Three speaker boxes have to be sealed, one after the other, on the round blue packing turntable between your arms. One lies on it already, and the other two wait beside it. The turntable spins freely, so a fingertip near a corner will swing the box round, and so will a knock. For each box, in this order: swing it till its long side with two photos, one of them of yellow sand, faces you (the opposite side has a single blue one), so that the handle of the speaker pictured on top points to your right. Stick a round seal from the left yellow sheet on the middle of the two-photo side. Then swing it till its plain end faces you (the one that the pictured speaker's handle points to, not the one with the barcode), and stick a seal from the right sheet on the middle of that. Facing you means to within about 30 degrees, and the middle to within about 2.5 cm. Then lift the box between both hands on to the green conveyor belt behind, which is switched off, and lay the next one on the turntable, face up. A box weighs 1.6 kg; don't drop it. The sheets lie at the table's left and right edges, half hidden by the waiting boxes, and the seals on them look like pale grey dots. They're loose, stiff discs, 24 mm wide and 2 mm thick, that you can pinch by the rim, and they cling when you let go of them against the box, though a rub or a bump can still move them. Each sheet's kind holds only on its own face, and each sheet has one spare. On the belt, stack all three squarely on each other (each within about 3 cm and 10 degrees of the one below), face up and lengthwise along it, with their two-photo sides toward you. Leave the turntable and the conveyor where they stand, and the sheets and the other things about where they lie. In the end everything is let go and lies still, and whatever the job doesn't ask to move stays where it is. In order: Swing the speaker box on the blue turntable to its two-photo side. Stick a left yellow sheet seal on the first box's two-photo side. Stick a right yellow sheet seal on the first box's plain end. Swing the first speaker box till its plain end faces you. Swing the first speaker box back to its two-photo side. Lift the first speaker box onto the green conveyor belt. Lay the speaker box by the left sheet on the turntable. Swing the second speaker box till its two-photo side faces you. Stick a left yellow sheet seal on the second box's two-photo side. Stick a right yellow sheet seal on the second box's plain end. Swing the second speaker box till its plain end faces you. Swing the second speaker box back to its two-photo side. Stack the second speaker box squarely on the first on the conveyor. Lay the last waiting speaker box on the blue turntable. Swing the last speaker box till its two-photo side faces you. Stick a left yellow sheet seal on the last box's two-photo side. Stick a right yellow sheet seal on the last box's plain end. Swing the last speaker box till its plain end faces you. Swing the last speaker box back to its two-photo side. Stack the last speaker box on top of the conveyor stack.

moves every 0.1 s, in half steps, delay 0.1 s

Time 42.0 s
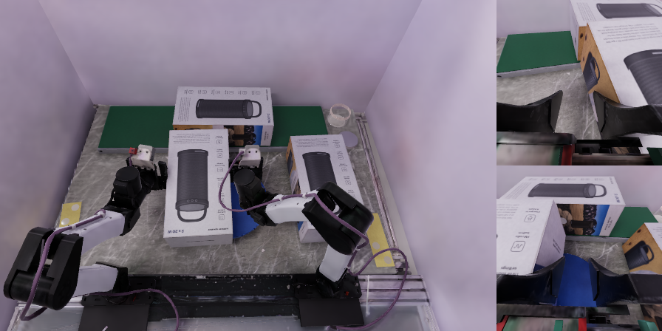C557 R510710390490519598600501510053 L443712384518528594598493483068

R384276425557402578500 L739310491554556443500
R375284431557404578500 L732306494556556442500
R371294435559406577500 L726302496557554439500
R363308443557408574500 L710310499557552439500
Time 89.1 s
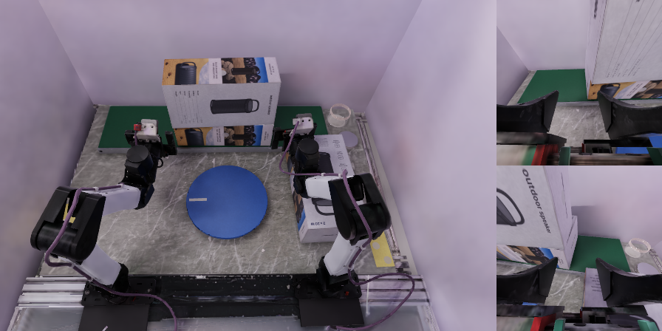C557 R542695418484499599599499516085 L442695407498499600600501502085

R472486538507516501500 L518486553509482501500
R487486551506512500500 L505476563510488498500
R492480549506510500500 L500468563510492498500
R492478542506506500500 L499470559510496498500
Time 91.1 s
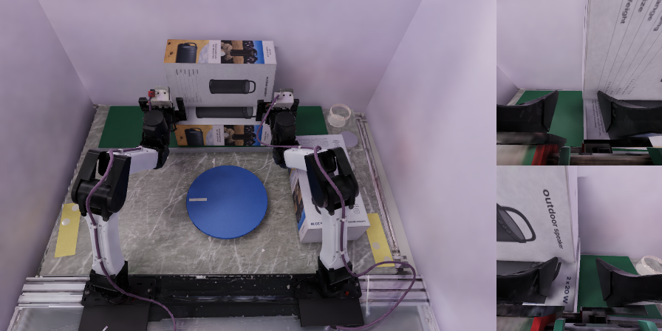C557 R534693446493493600600500507085 L442691441495493600600500505085

R510510509494506496500 L502516514
R510508509494506496500 L499514513
R509508507494506496500 L499514513
R509508507495506498500 L500514511
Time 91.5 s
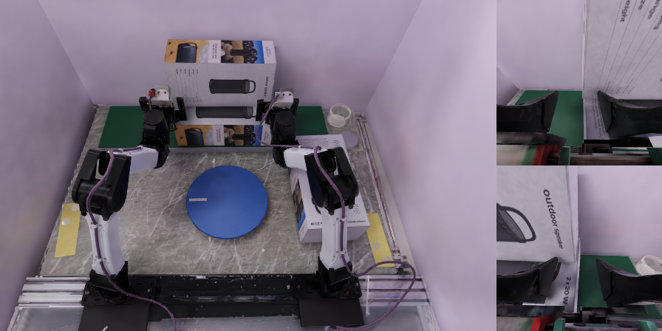C557 R534693446493494600600500507085 L442692442495494600600500505085

R510510504497506497500 L500514506
R510510502497504497500 L499512503
R511508500 L500510500
R509508501
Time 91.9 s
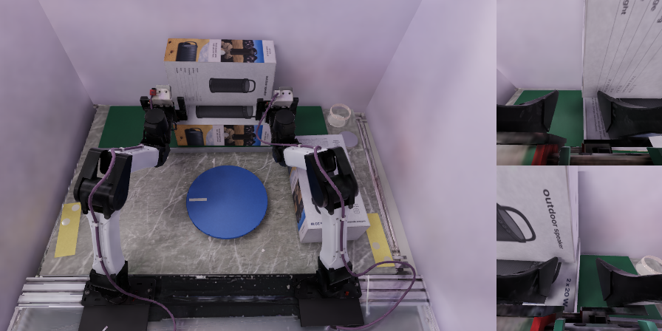C557 R534693447493495600600499507085 L442694443495497600600501505085

R509506501 L499492498
R507504501 L499480498
R507504501 L499478498506500500500
R506504500 L499478498506500500500
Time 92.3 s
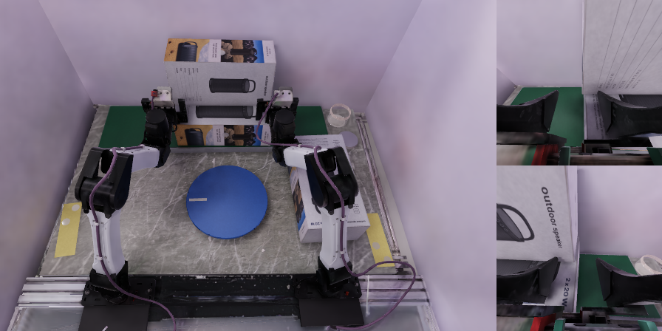C557 R534694447494496600600499506085 L442696443495499600600502505085

R506504500 L499478498506500500500
R506502500 L499478498506500500500
R504502500 L499478498506500500500
R504502500 L499480498506500500500
R504502500 L499480498
R504502500 L499482498
R504502500 L499482498
R504502500 L499482498
R504502500 L499484498
L499486498
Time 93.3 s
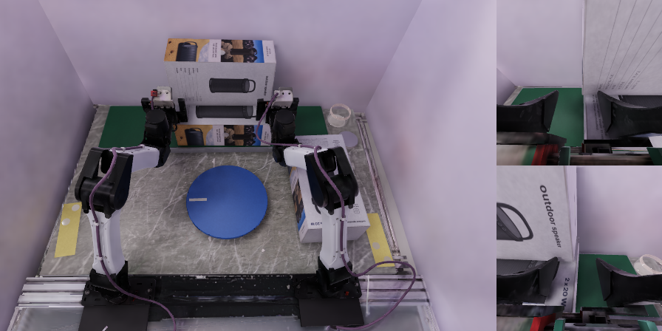C557 R535694447495496600600498505085 L442695443495497600600501505085

hold
R495498498 L500512500
R495498498 L500520500494500500500
R495498498 L500522500494500500500
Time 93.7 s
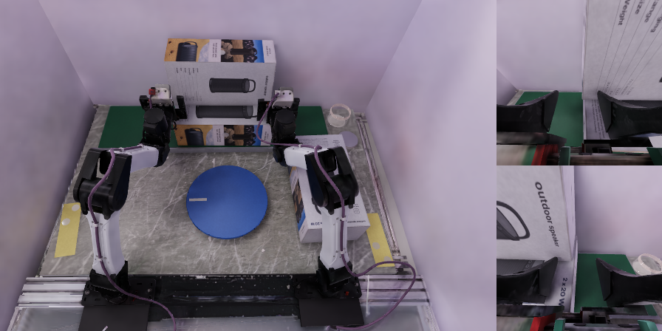C557 R536694447495497600600498505085 L442691443495493600600500505085

R495498498 L500522500494500500500
R496492491 L497516493494500500500
R497488482 L495512483494500500500
R513470469 L481492469494500500500
R523448458 L465470458494500500500
R542402461503492503500 L439432463494502500500
R560368468503490503500 L419408473496504500500
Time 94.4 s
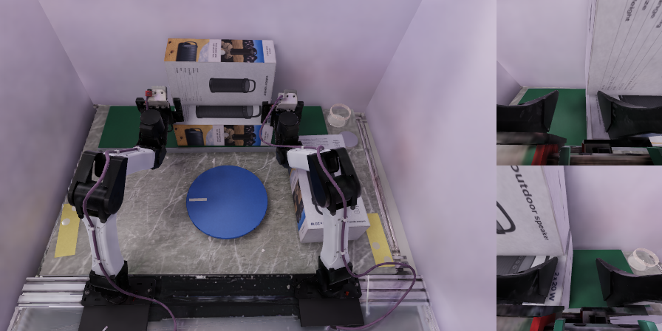C557 R543696444500501600600497500085 L437688439493495600600501507085

R560350492503486503500 L419414497491508499500
R546356511503482503500 L427430518487510499500
R504376550501478502500 L463448561485512500500
R472398577499474503500 L490466589482514499500
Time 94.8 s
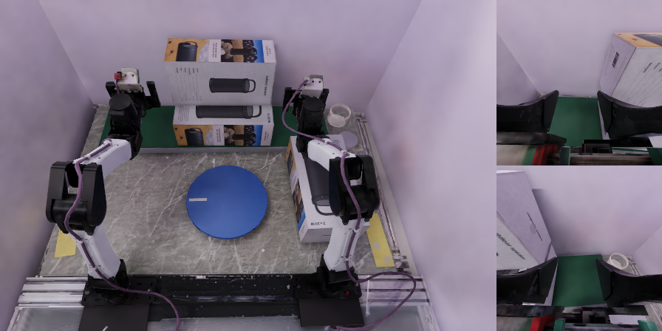C557 R559680446505500600600497495085 L422671439491493599600501509085

R450420599496474502500 L508484616480514498500
R445456612490474502500 L512520632473514498500
R443482606483478501500 L510544628469510498500
R442482594484480503500 L512546616471508497500
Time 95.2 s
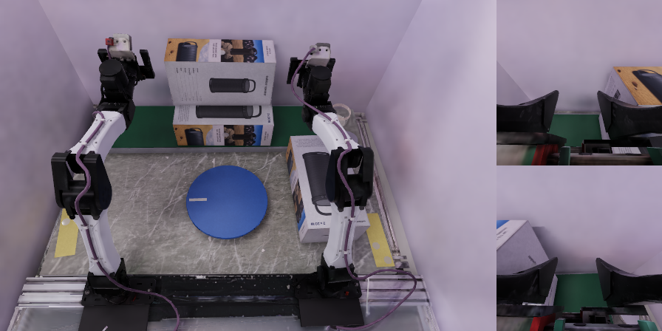C557 R560665464501497600600498499085 L420656456495491599600501505085

R435476562488482503500 L522544584473506498500
R430474536493482503500 L530544561477506497500
R432482509493482503500 L530552535477506497500
R434484497494482502500 L527554523481506497500
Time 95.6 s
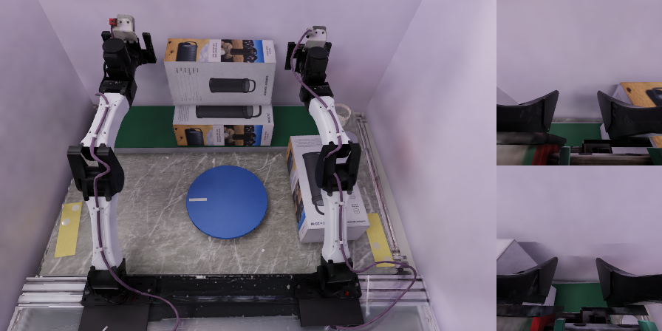C557 R559664477500502600600497500085 L420654469496495600600502504085

R437486490497482503500 L523558514481504497500
R441480488500484504500 L522554512486504497500
R442474490504484505500 L524548511488504496500
R442472490504484505500 L522542512492504497500
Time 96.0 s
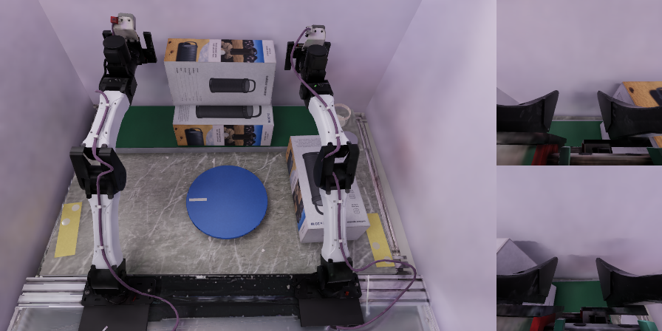C557 R558666477500506600600497500085 L420656469496499600600502504085

R442468490507484506500 L522540512492504497500
R444470491507484506500 L520536511492504497500
R456476493504488505500 L515526509495504498500
R476478495505492502500 L507508501
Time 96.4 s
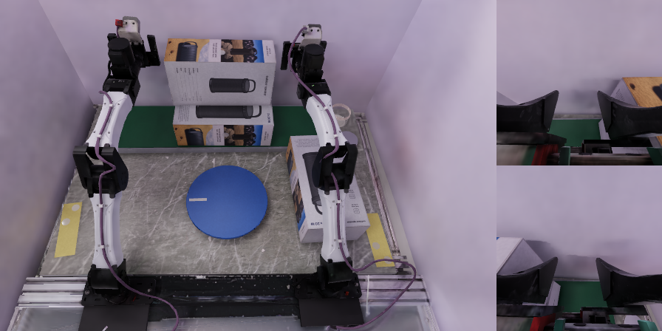C557 R553664477495506600600498505085 L422661471497503600600501503085

R497480497 L501492497
R508492499 L498486496
R508496499 L498486496
R506496500 L498486496
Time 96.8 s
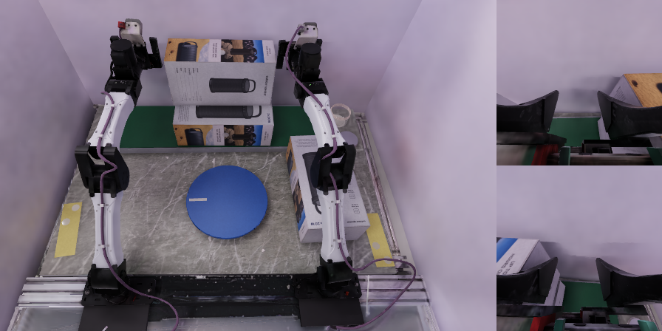C557 R549662476492504600600499508085 L423663471498505600600501502085

R506496500 L497486497
R506498500 L498486496
R506498500 L498486496
R506500500 L499488498
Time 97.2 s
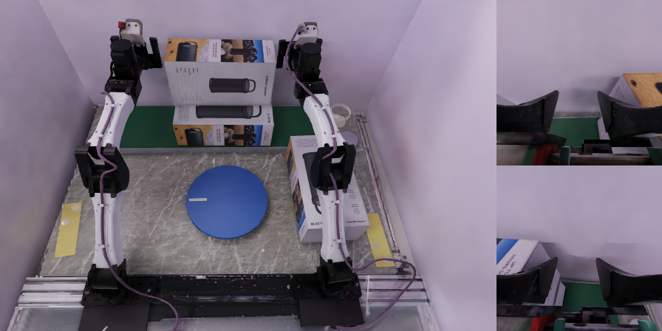C557 R549662476492503600600499508085 L423663471498505600600501502085

R506500498 L499488498
R506500498 L499488498
R506496498 L499488498
R506488498 L499490498
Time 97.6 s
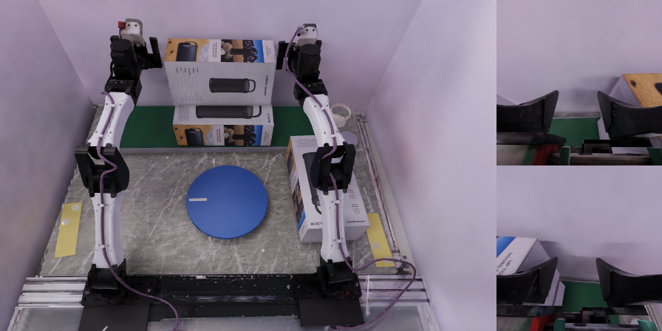C557 R549664477492505600600499508085 L423662471498504600600501502085

R505484496 L499492498
R505484496 L499492498
R503484497 L499492498
R503484497 L501494497
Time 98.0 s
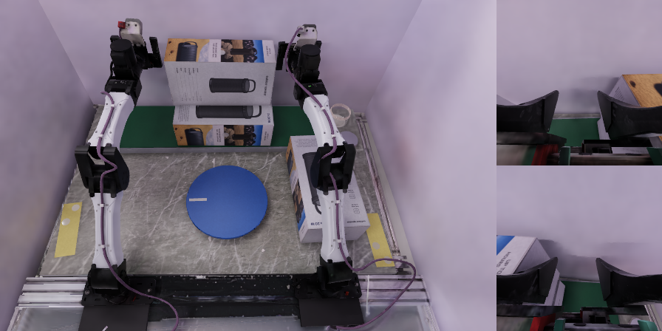C557 R549664477492505600600499508085 L423662471498504600600501502085

R503484497 L501494497
R503486497 L499494498
R501488497 L499496498
R502492499
hold
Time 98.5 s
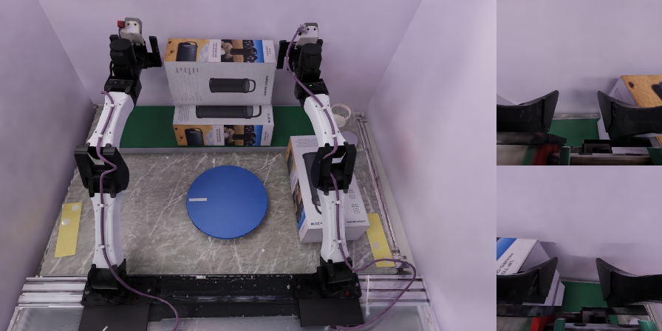C557 R550662476492503600600499508085 L423661471498503600600501502085

hold
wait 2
R480500504 L519502505
R461498506 L539498510
R436504503499494503500 L560498509499506498500
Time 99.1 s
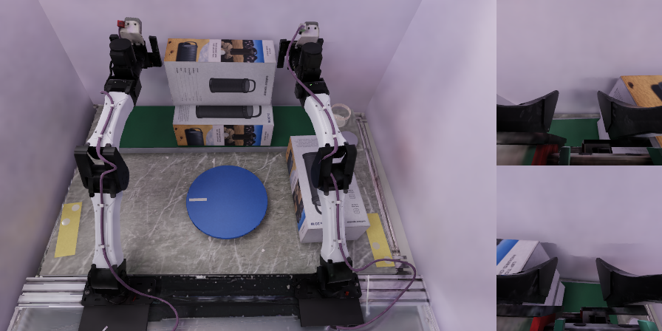C557 R550659476492502600600499508085 L424660471498503600600501502085

R420536505493488503500 L580508510498512496500
R334586492481464506500 L650550502488534492500
R261606474476442510500 L729576493483558485500
R234616456472430510500 L787590477478576483500
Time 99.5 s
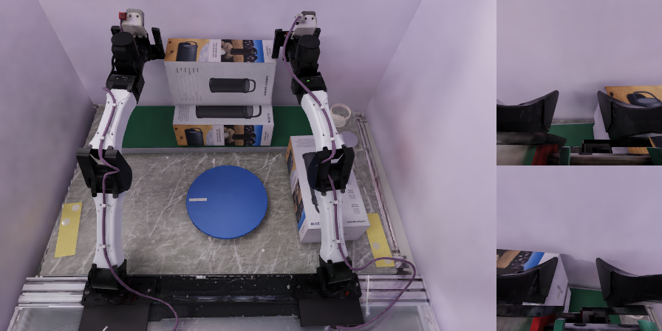C557 R540649473486495599599501514085 L428651470499496600600501501085

R230626440467426509500 L841606459470592480500
R309640459464444502500 L834622457465590484500
R319656461459446500500 L829636457461590486500
R320672454456446499500 L826652450457590486500
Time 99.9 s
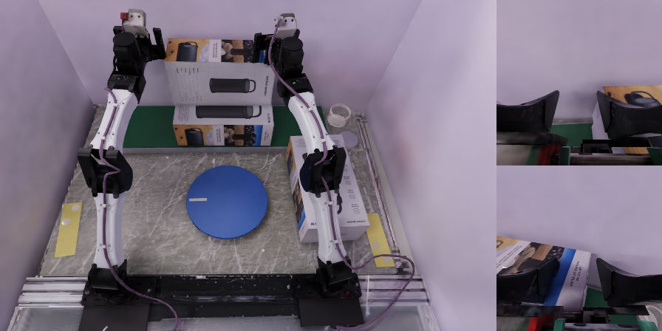C557 R525650470474495596596502526087 L429651470500496600600500500082

R320690448453446496500 L826670443453592487500
R323680435458446498500 L825660431458592487500
R327668423462446498500 L822648419462592488500
R336656408468448501500 L817636404469592487500
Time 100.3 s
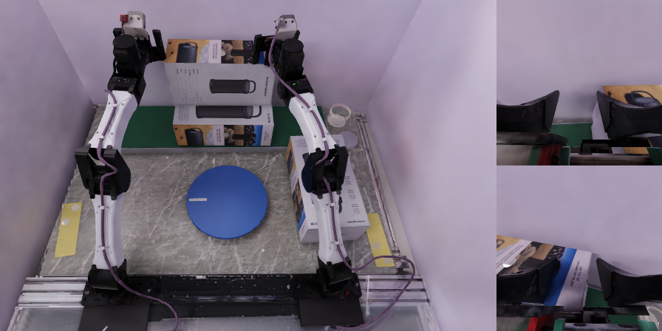C557 R525650468472494596596502528087 L429652468500495600600500500082

R343648399470450502500 L814620394475592487500
R348640392475452502500 L810610387479592487500
R351632389477452501500 L808600386484592487500
R356634389478452500500 L804598383486594487500
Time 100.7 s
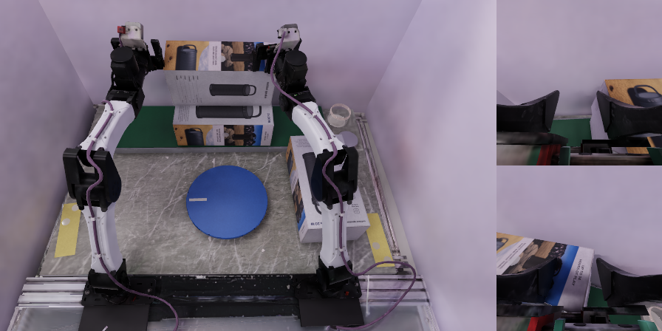C557 R524649458469487594595503532087 L430652458501490600600499499082

R369632395479454502500 L800596383486594488500
R374632397478454500500 L783596390486592488500
R379632399476456499500 L768594394487588490500
R385634401476458499500 L753594400487586490500
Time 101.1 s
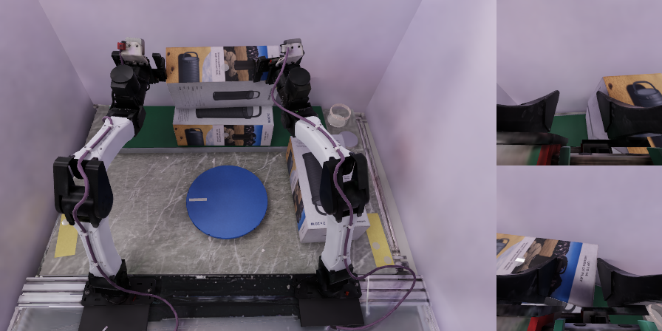C557 R525648447469478593595503533087 L434652446504484599600498496082

R388636404476458499500 L739596404487584490500
R390644409473460498500 L728602407485582491500
R395652414471460497500 L718608410484580492500
R395660420468460496500 L708616417482578493500
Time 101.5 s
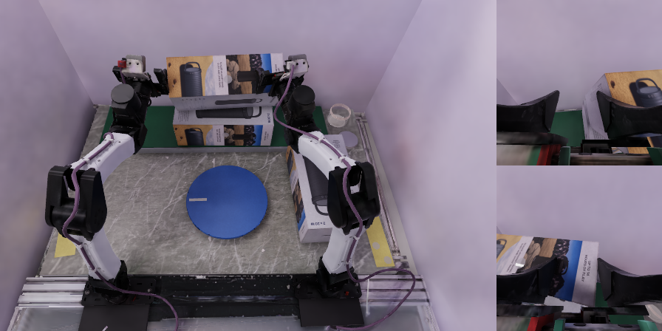C557 R527650437470472591595503532087 L437655436506478597600497493082

R397670424468460496500 L699620421481576495500
R397682430465460495500 L692630426479574496500
R399692436463462494500 L685636429478572499500
R401706444460462493500 L681648435476570499500
